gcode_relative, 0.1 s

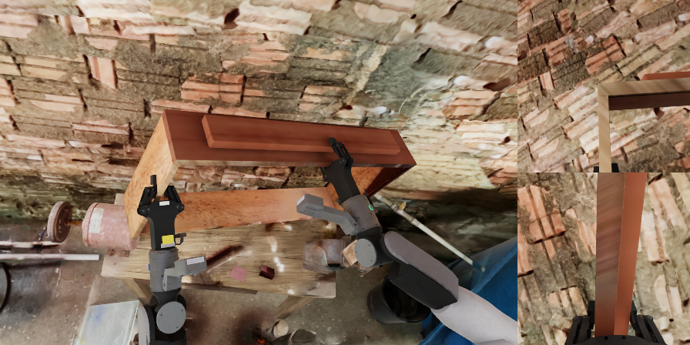R 612 -105 465, 97 25 -1, 10 -33 94, 39. L 509 274 498, 91 8 42, 25 -89 -38, 14. Camera 158 180 1179, 47 -14 -87, -6 -99 13

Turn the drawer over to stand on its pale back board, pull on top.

T1 G91 G1 X-1.0 Y1.4 Z-3.5 A-1.0 B-0.2 C0.0 S0.0
T2 G91 G1 X-2.1 Y1.6 Z-10.5 A-0.8 B-0.2 C0.1 S0.0
